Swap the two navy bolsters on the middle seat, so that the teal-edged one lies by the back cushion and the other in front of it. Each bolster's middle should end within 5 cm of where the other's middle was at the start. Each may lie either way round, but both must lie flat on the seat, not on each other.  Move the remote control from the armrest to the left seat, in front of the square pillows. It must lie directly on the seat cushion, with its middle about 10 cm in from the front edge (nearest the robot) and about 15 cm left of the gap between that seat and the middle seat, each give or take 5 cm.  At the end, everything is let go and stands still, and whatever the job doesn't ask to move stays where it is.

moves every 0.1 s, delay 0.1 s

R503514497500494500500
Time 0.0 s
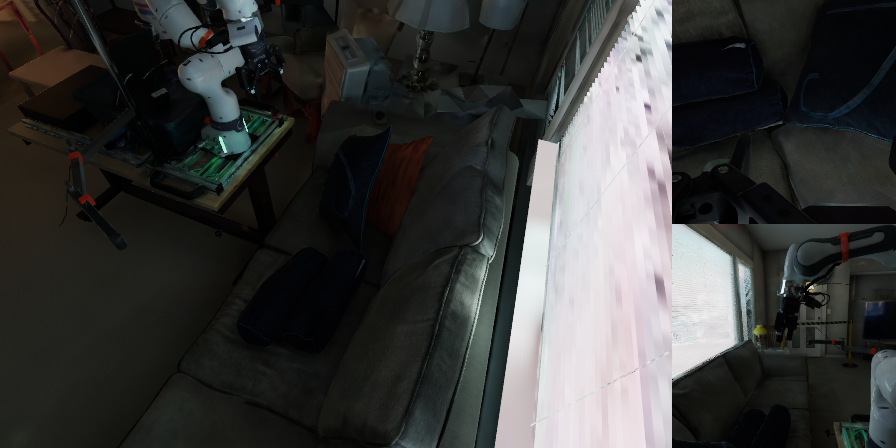C550 R452647494518598499564489576088e355589580

R506529494499489501500
R509538491499485501500
R511545488498483501500
R511547487497481501500
R510544487497482501500
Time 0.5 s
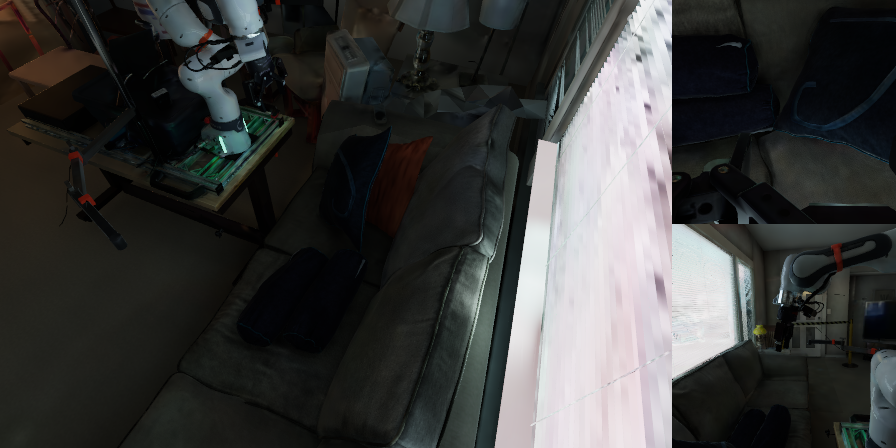C550 R454657492517598502554489584088e357587576

R510545487497481501500
R510545487497481501500
R510543487497481501500
R510544487497481501500
R510545486497481501500
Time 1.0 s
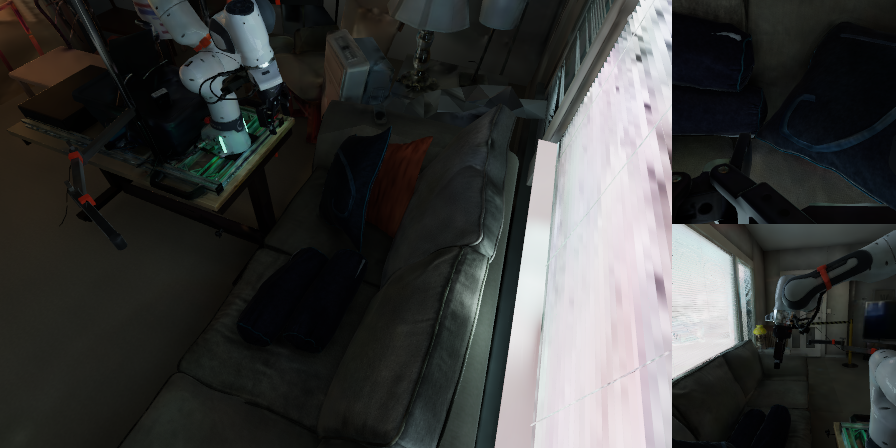C550 R458673489515599503534491594088e363583568

R510543486497482501500
R510544486497481501500
R510545486497480502500
R510543486497481501500
R511545486497481501500
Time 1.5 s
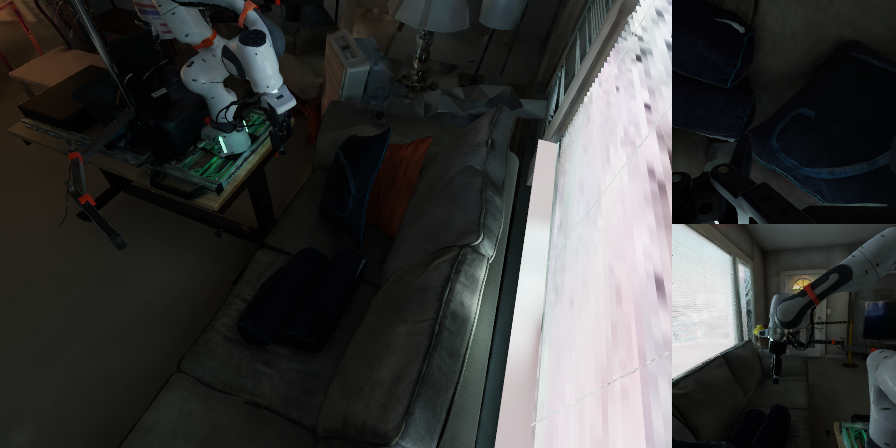C550 R461690485513599505512494599088e372580559

R512546486497481501500
R512544487498482501500
R513545487498482500500
R513546486498482500500
R513543485498483500500
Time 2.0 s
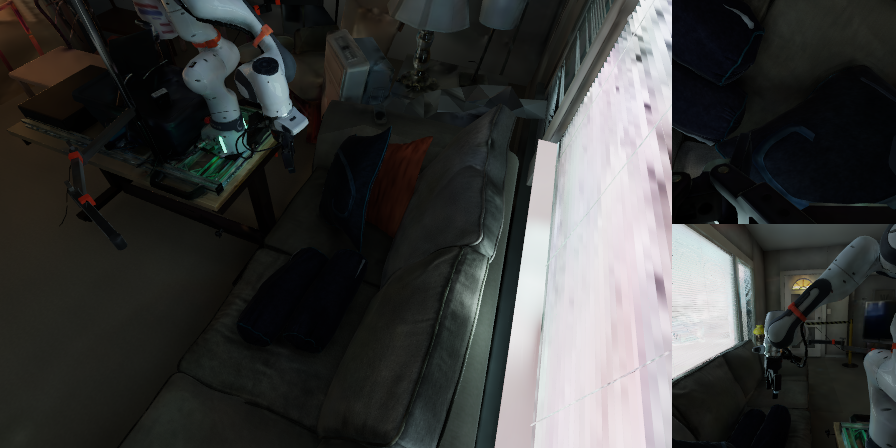C550 R464706482510599505489496599088e387579551

R513544483497482501500
R514545481497481501500
R514543481497482501500
R513545480497482502500
R514546480496481502500
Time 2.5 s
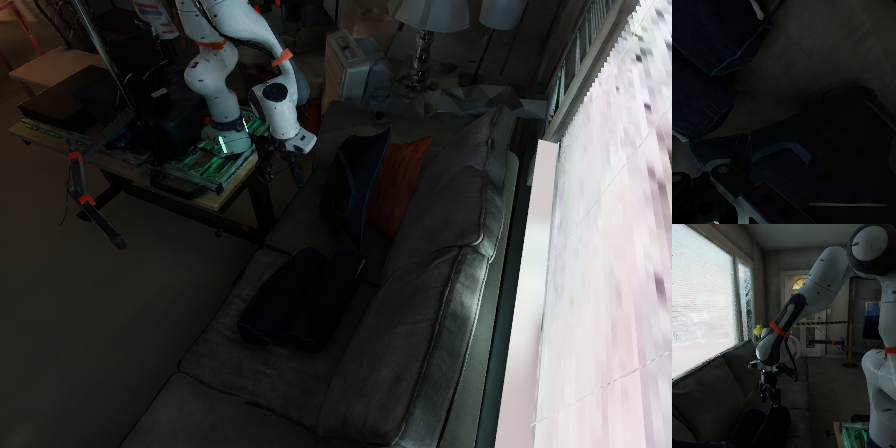C550 R467722480508600506468497595088e406581545

R514544481496482502500
R515546481497482502500
R514547480497481501500
R513544480497482501500
R512546480497482501500
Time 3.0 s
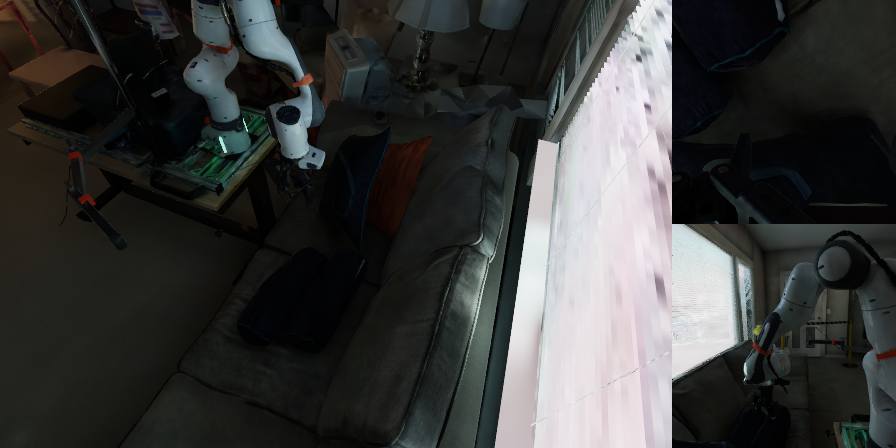C550 R471738476504600504447498585088e425588540

R513547480497482500500
R514544482498483500500
R515545481498483500500
R515545481498483500500
R515542482498484499500
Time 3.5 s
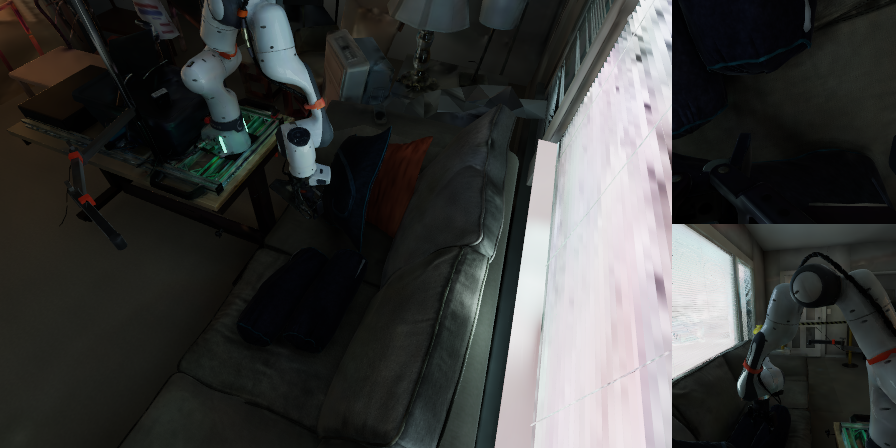C550 R474754472500600503429498571088e438599532

R512532485498488499500
R511527487499490498500
R511522488499491498500
R511519489499491498500
R510517489498492498500
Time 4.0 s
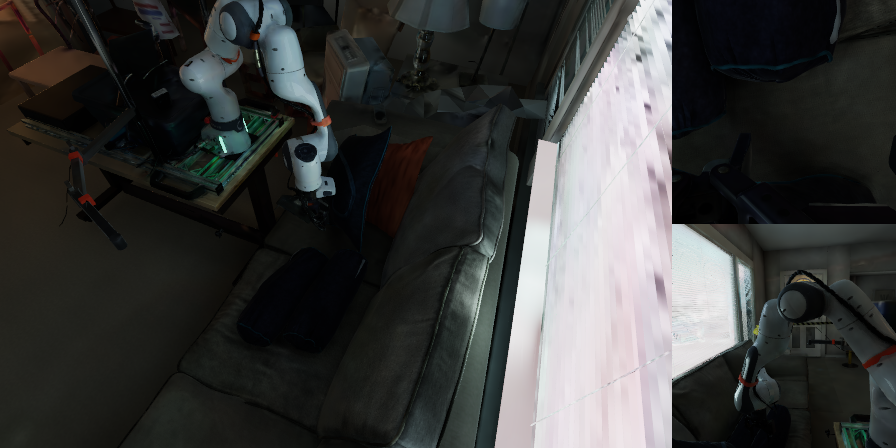C550 R477766469499600502419498559088e444608525

R508514490498493498500
R507512491499494498500
R507511491499495499500
R506509491499495499500
R506509491499495499500
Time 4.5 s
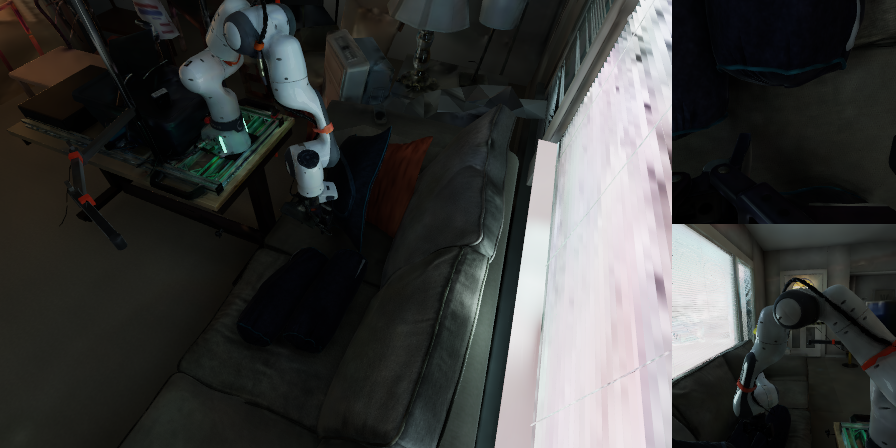C550 R478771468499600502416498554088e446612522

R506508492499495499500
R505505493499496498500
R504503494499497498500
R503501494
R503499494
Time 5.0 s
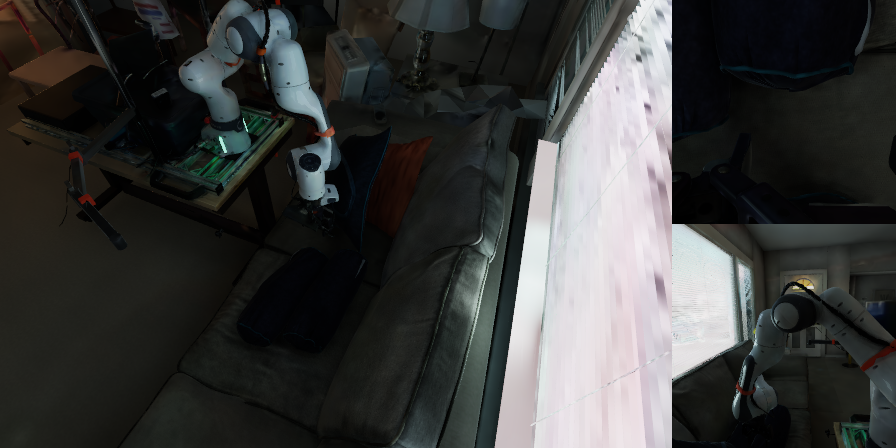C550 R479774467498600501414498551088e447615521

R503499494
R503499496
R501499498
R501500499
hold
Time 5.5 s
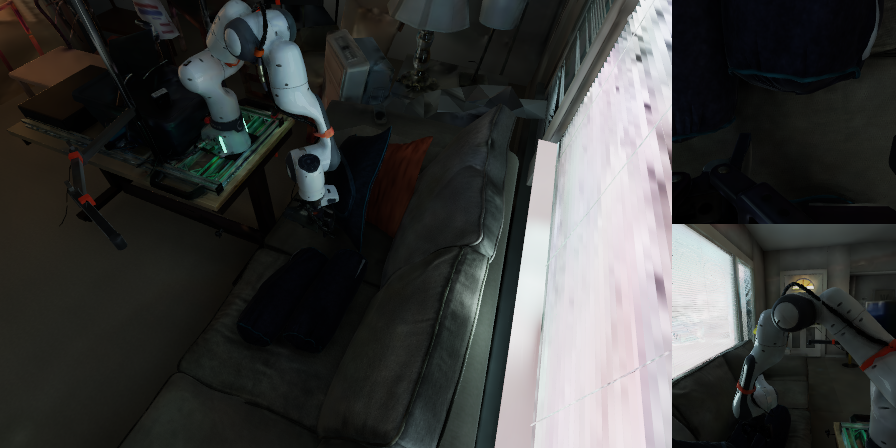C550 R480774466500600501413500550088e447615519

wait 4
R504514499500502500500
R509528498500503500500
R510532498500504500500
R509542498500504501500
R507548497499504501500
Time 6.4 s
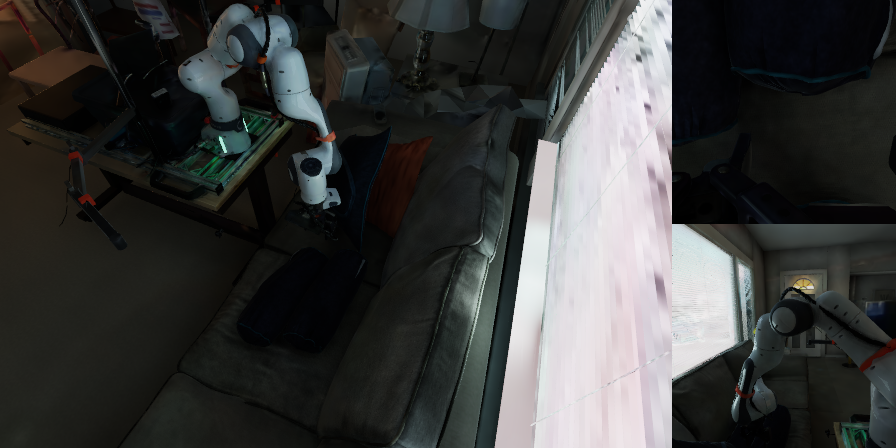C550 R481779466500600501413500549088e448619518

R507545497499504500500
R505548497500503500500
R504549496500503499500
R504539495500503499500
R503538495500503499500
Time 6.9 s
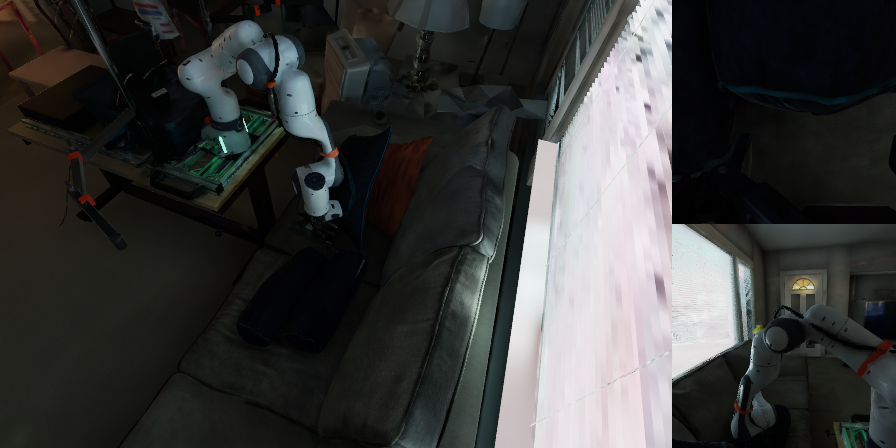C550 R482795467499600501414499550088e452632513

R503537496
R497530491
R491524485499501500500
R479515479499499500500
R469508475500497500500
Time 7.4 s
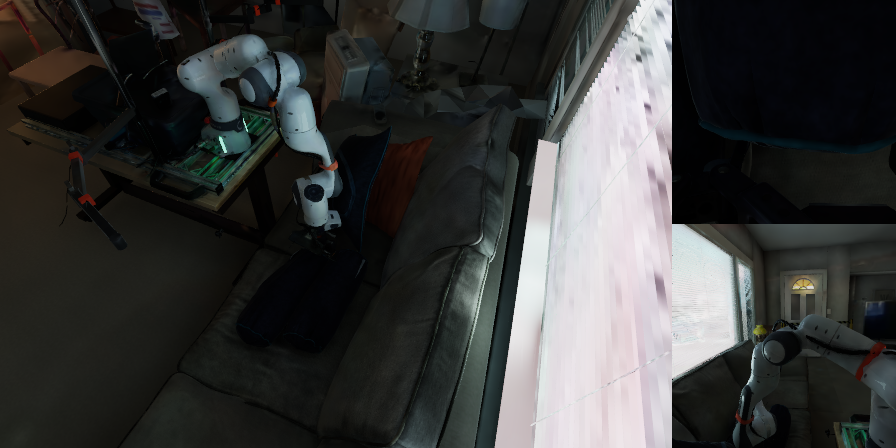C550 R481806464500600500414500551088e452642508

R461504474500495500500
R457502473500494500500
R456502474500494500500
R456501477500494500500
R458501479500494500500
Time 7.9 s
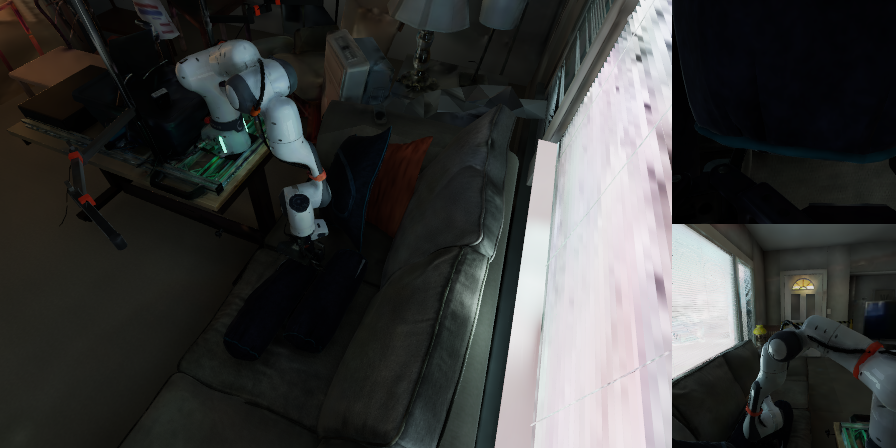C550 R469807454500600500411500546088e444644500

R459501480500493501500
R459500480500493501500
R459500479500493501500
R460500477500494501500
R460500475500494500500
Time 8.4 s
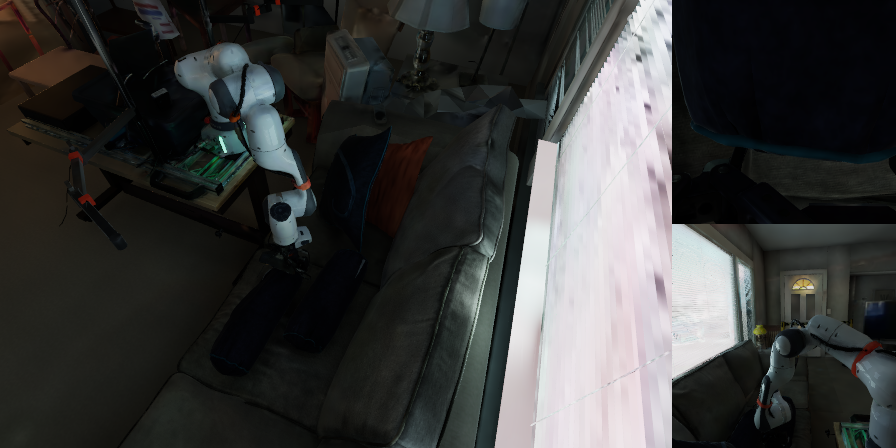C550 R455807445500600500408500539088e435644493

R462500473501494500500
R463500472501493500500
R470500476501494500500
R477500482502495500500e474503488
R488499495502497501500e482499493
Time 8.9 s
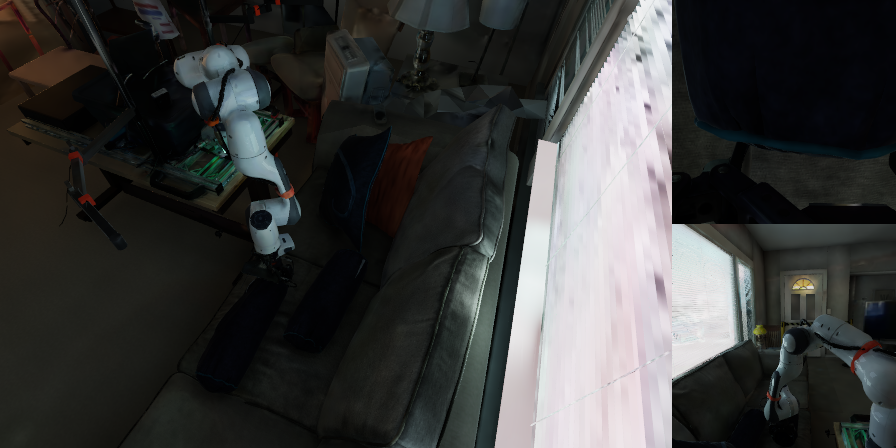C550 R441807434500600498405501532088e425644487

R497497506503499501500
R502480514503501501500
R504463518503501501500
R503439518503502501500
R500420517503502502500
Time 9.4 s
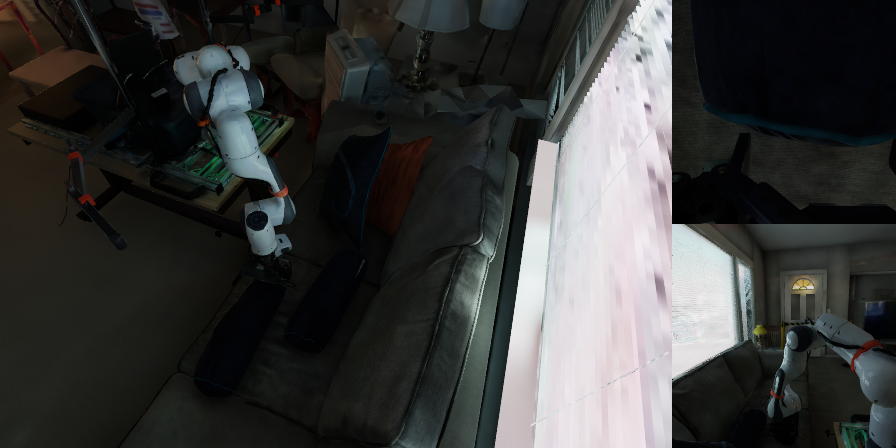C550 R441804433501600498404502528088e420641486

R497416511503506502500
R496419508504509502500e491430529
R495440501504517503500e495452522
R495462494504523503500
R494481487504527503500
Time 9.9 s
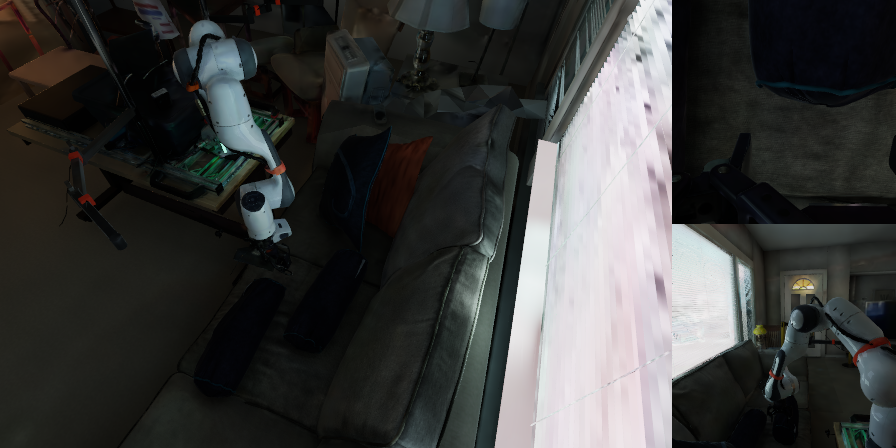C550 R443779429503600497407503537088e418623492

R496493481504528503500
R500498476504529502500
R504500471503530502500
R507502469503531501500
R508504468503531501500
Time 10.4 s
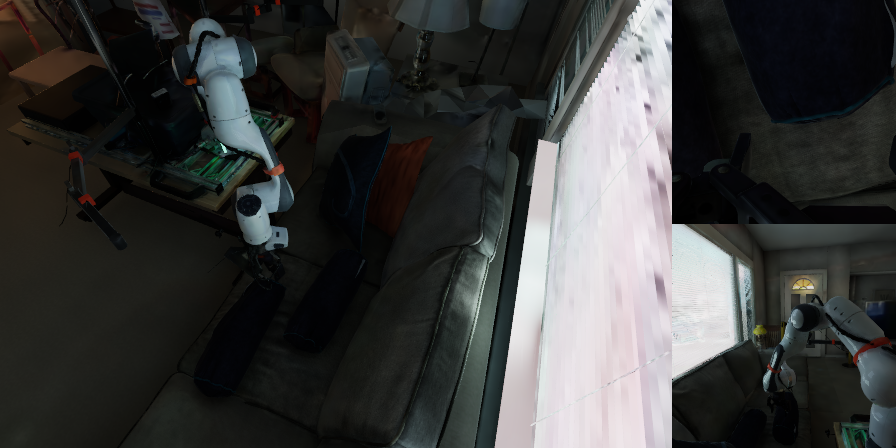C550 R442774420501600498425502566088e418622493

R509504468503530501500
R509504467503530502500
R509504467500530500500
R510503467497529499500
R510503468495529497500
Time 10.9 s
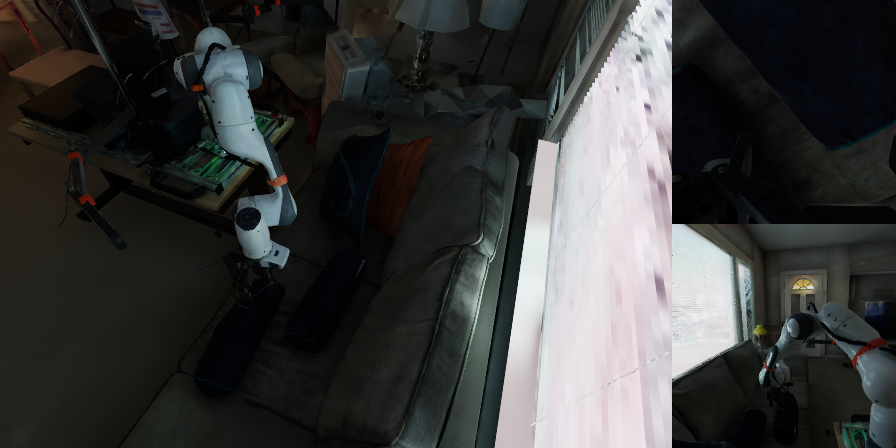C550 R444774407502600497453503588088e422629491

R510503469494529497500
R510502467493528496500
R510502466492528495500
R510502464492528495500
R510502465492526495500
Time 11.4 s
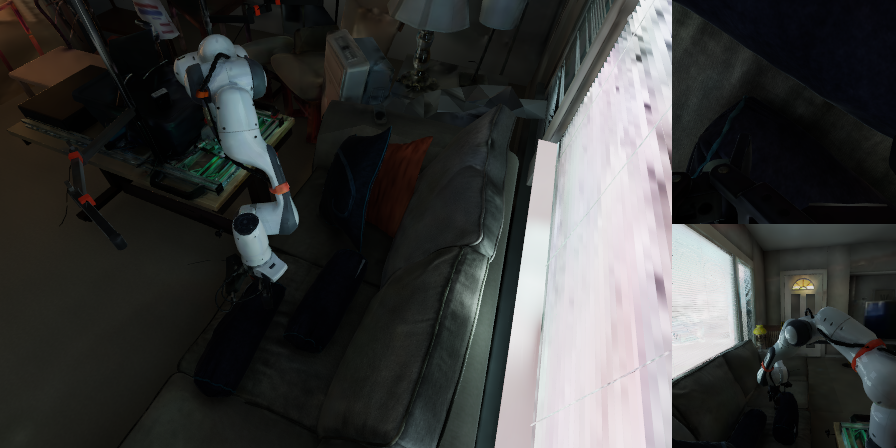C550 R446774395505599488485512598088e424635489

R509502471494520496500
R509502475494520495500
R509502478495519495500
R508502481495518495500
R508502484496516496500
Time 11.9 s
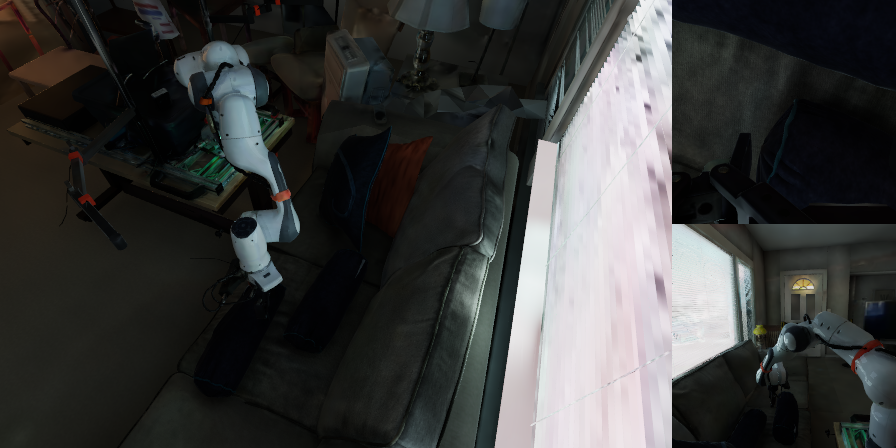C550 R448774385508598480511519597088e425640488

R508501486496514497500
R508501487497512497500
R508501488497511497500
R507501488497511497500
R507501489497510497500
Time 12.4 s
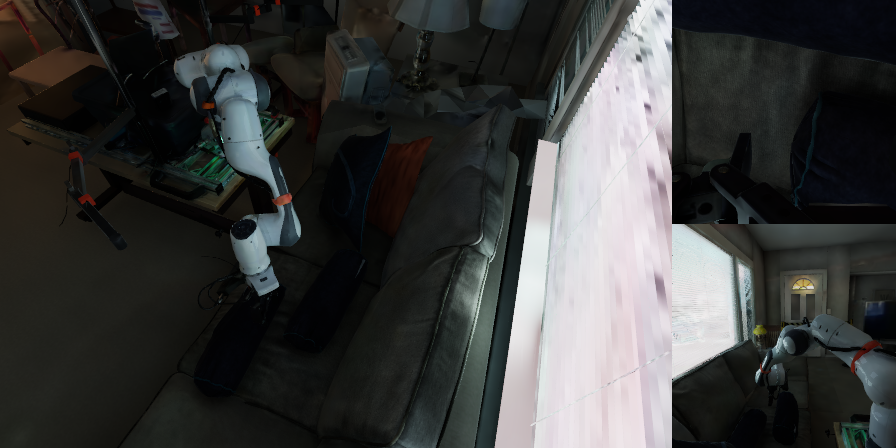C550 R449774380510596475526522594088e425643488

R506501493498508498500
R506501496498505499500
R506501498499504500500
R506500499
R506500499
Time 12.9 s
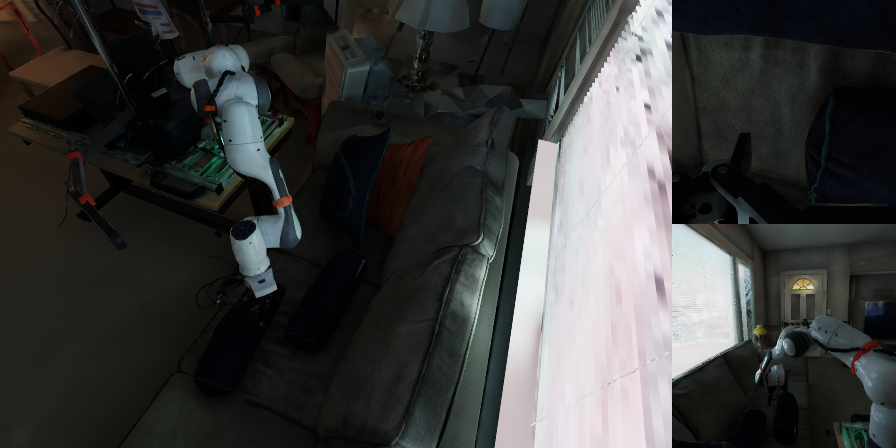C550 R449774378510596472531523592088e425645487

R506500499
R505501500
R504501501
hold
hold
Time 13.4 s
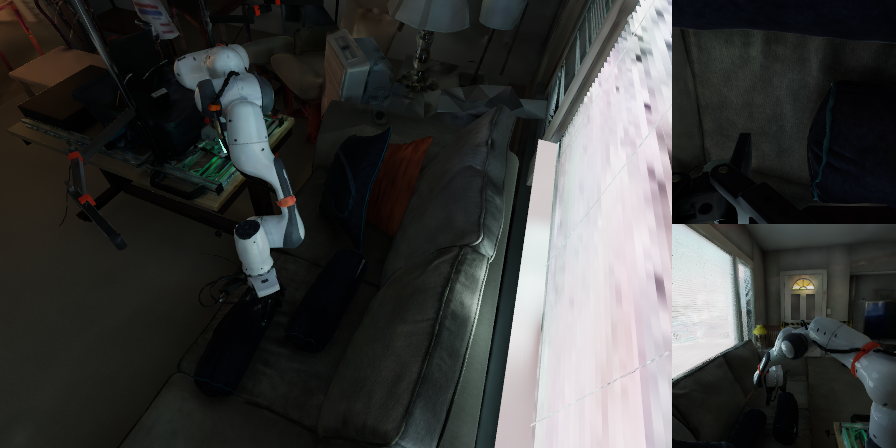C550 R451774378509595471533524591088e428646488

R498500500
R498500500
hold
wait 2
R497515499
R494529498502501500500
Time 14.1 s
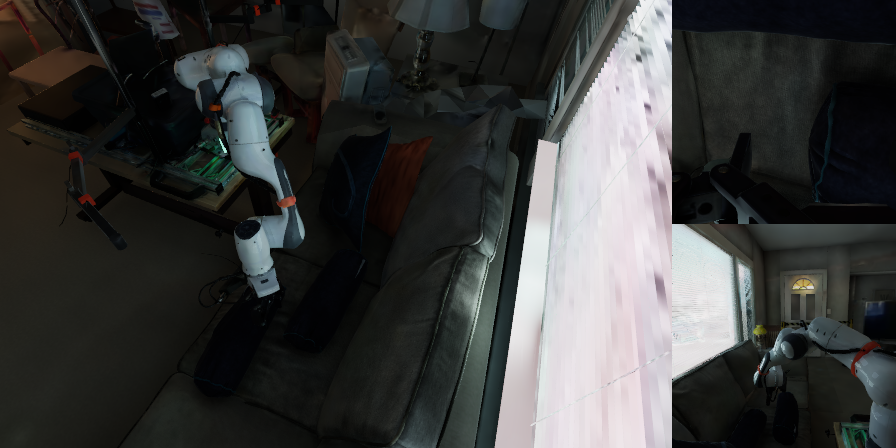C550 R450774378509595471534524591088e428647488

R494532497
R495541496502502500500
R498545495
R500541495
R501542494
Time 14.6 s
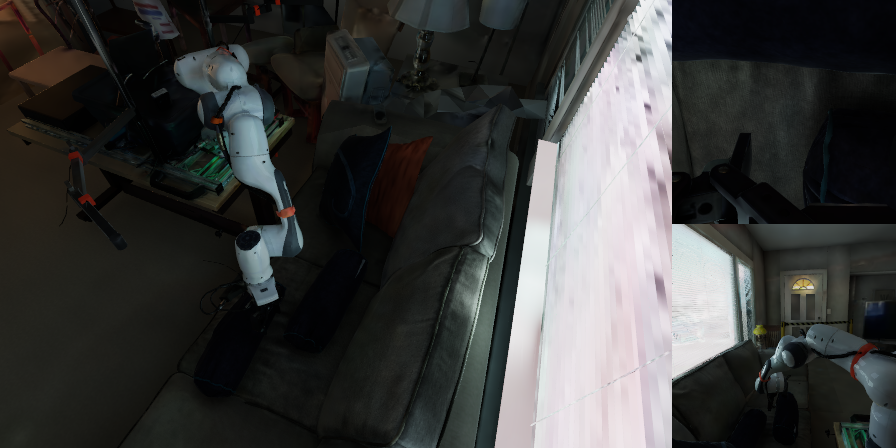C550 R448786378507596474535522591088e427656487

R502542494
R500540494
R498539495
R490528500500498500500
R482518504501495501500
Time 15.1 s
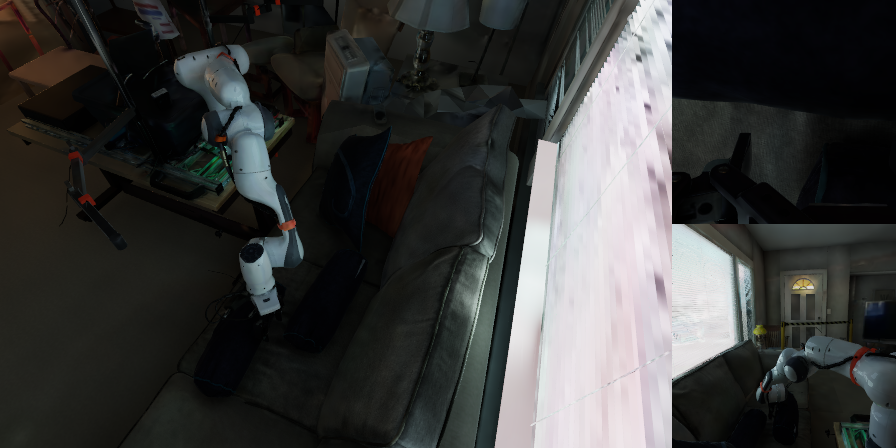C550 R447801379507596474535522591088e425670487

R474509510503489503500
R469504515505483505500
R463503521507479507500
R459503527509477508500
R458500529510476507500e476470488
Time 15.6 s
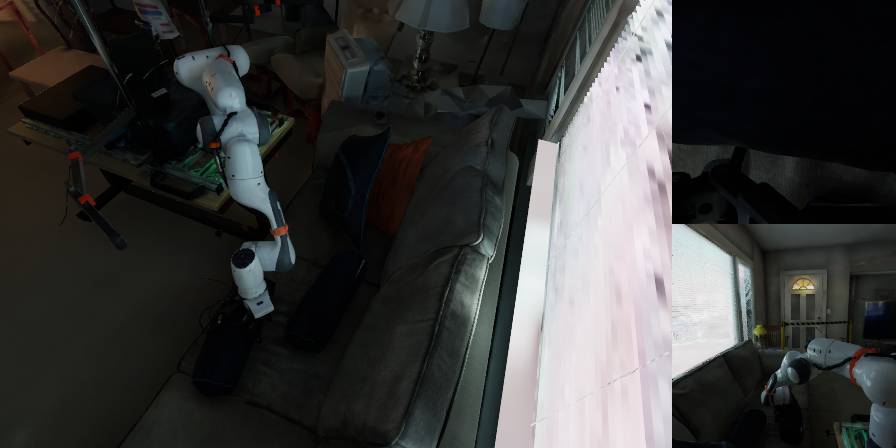C550 R437807382505597478522521595088e421673485

R458498529510476506500e474469488
R457495527510476505500
R456494526509476505500
R457492523508477504500
R457492521507477503500
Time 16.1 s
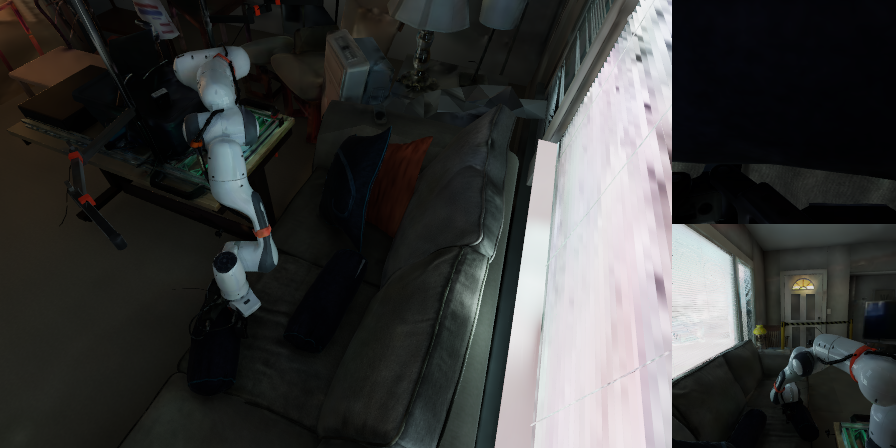C550 R421810387501599487494513599088e412669482

R461491518506479502500
R464491516505481502500
R480488514504486501500
R495486514503491500500
R510474515503494500500
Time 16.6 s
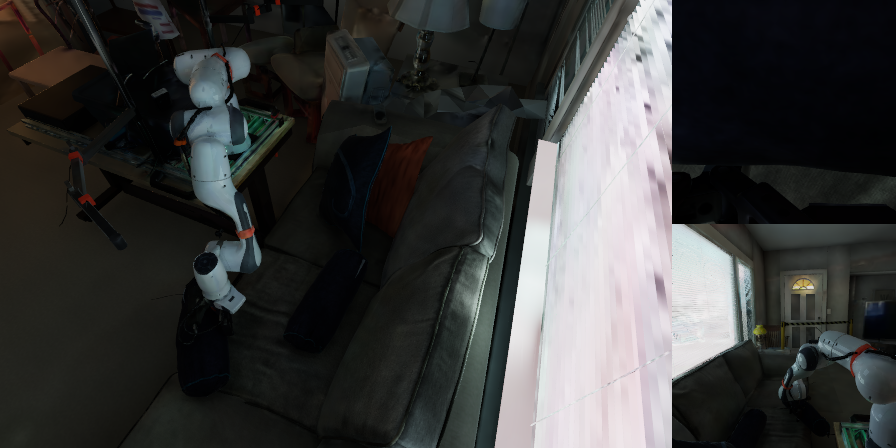C550 R407809390500600491474508596088e405665480

R518463515503495500500
R516442514502496500500
R512425514502496500500
R514416517503498500500
R517412521504500500500
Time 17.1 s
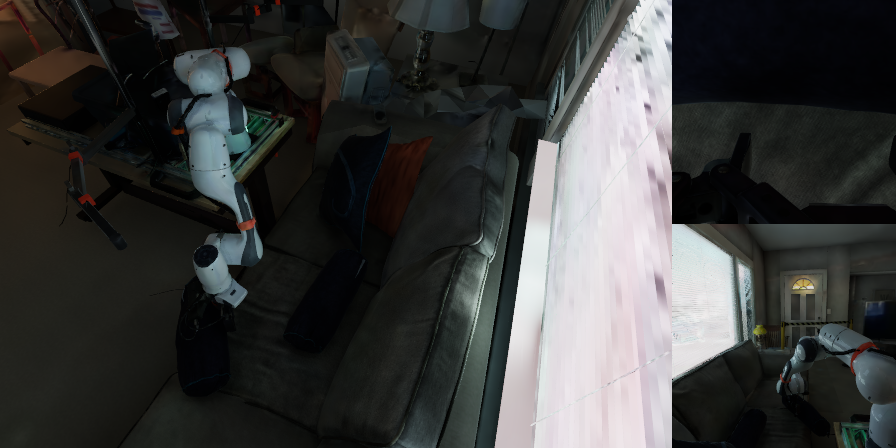C550 R411797389501600490472510596088e407654480

R513435524504500501500e502432515
R523457526504503501500e508451514
R531477527503506501500
R541489526503508500500
R535493522502506500500
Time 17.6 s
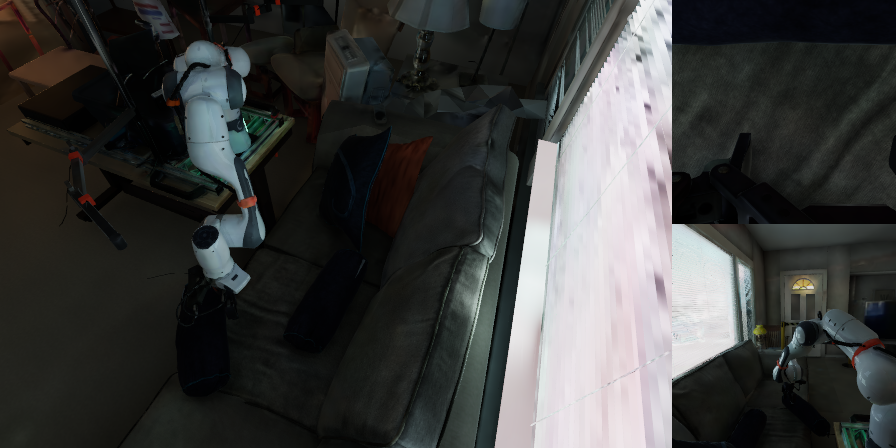C550 R419778391502600492477508597088e410637484

R537493518501506500500
R537491515500507500500
R541491514500509499500
R532491512499507499500
R534491511499507499500
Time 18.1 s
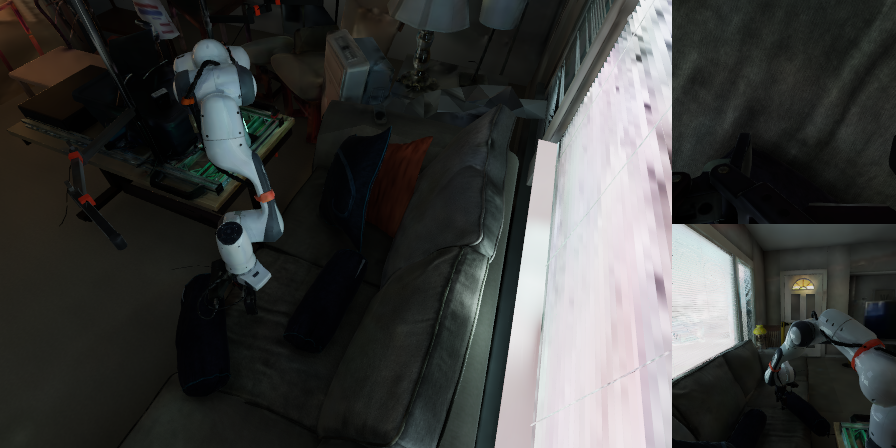C550 R435778395503600493486507599088e417637486

R536491509498508499500
R541490508497509499500
R533491506497507499500
R536491505496508499500
R538492504496509498500
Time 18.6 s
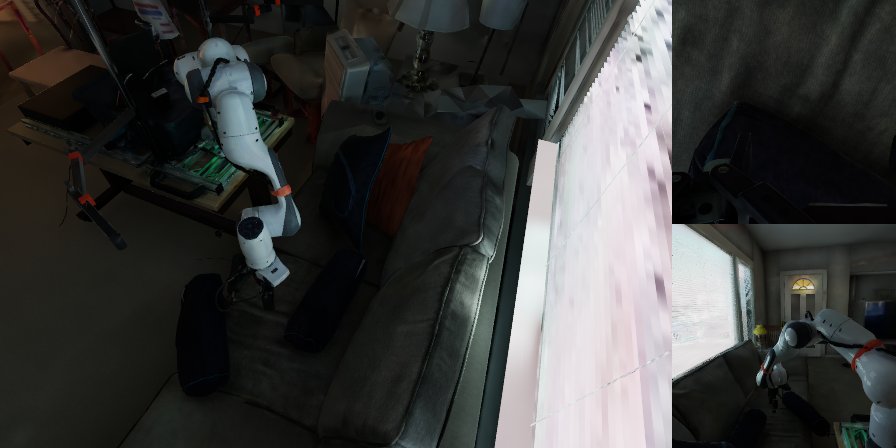C550 R449777398504600492496508600088e424637489

R542493504496510498500
R533494503496507498500
R535496502496507498500
R537497502495508497500
R542498501495510496500
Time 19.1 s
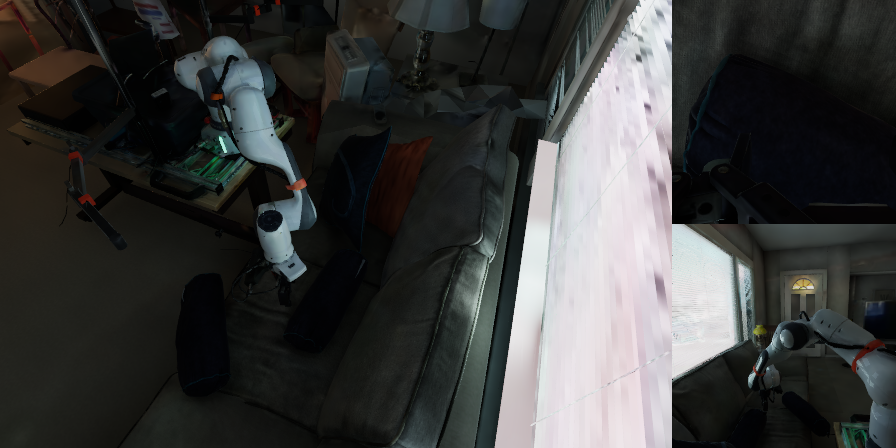C550 R464775401507599490506510599088e430637492

R534499501495508497500
R536500501495508497500
R538500500495508497500
R543500500495509496500
R535500499495507497500
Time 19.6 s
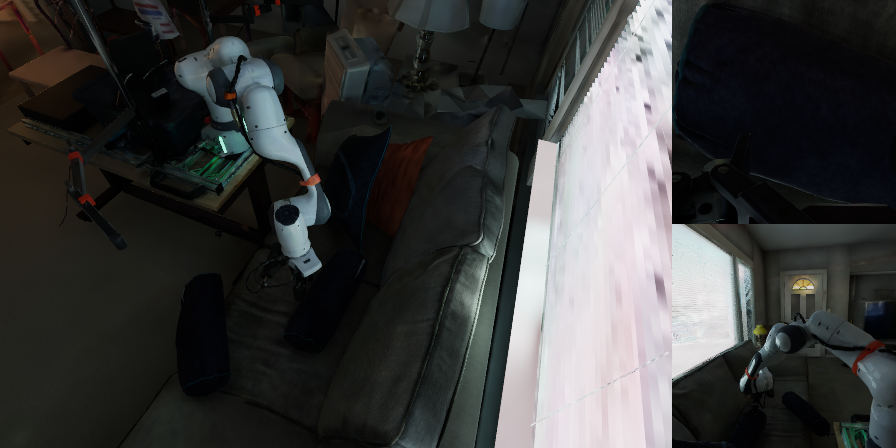C550 R478775403510598486518512598088e436639495

R537500499495508496500
R539500499495509495500
R543500499494510494500
R534500499495507495500
R536500500495507496500
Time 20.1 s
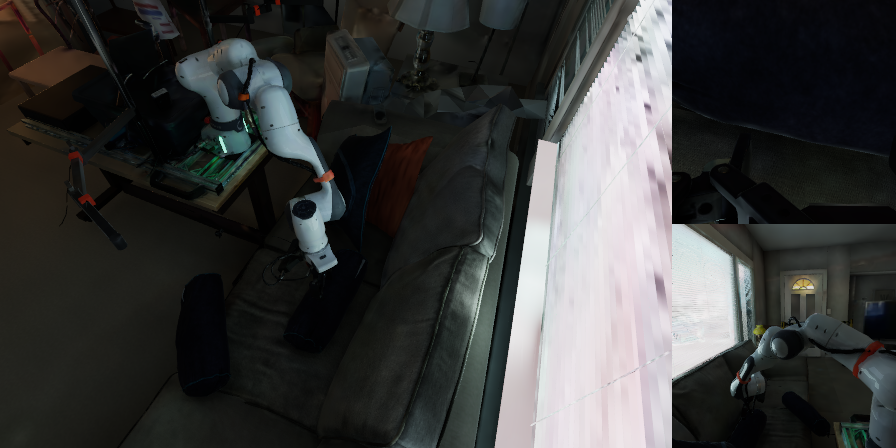C550 R493774404515597481529514595088e442642498

R539500499496508495500
R542499499496509495500
R536500498496507495500
R533501498497506496500
R528501497497506497500
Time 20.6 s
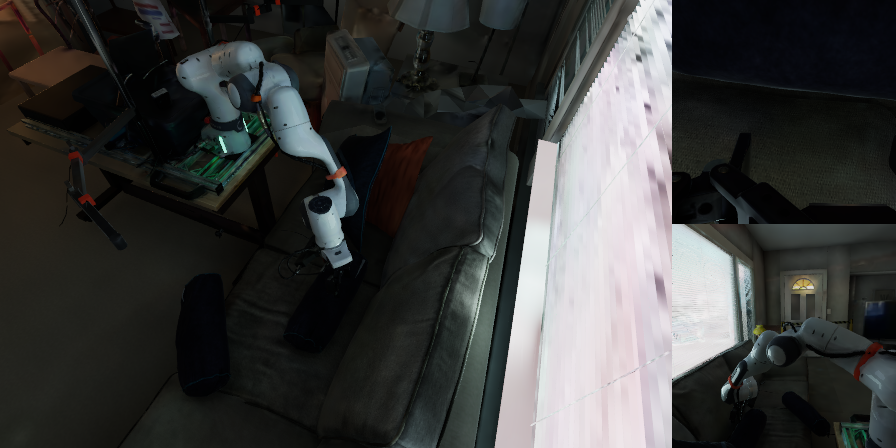C550 R507774406519596478538513591088e447646502

R524501496497505497500
R521501497498505498500
R518501498498504498500
R515500498498503498500
R512500499
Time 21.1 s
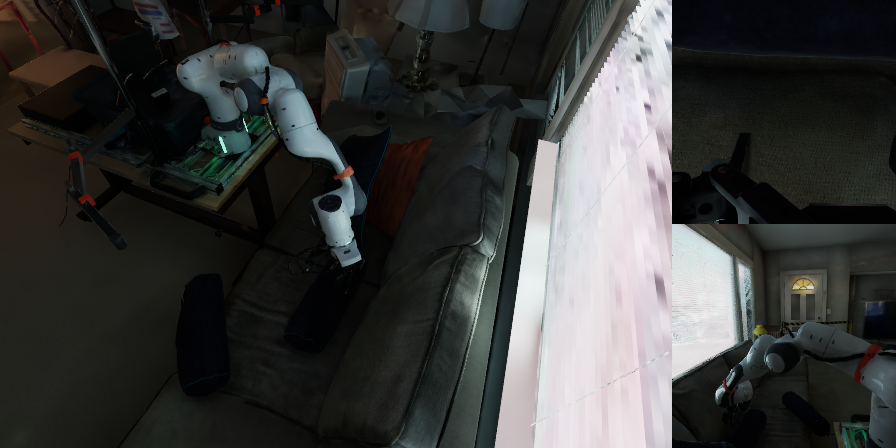C550 R516774406521595476544513589088e449650503

R511500499499502499500
R510500499
R511500499499502499500
R508501500
R505501500
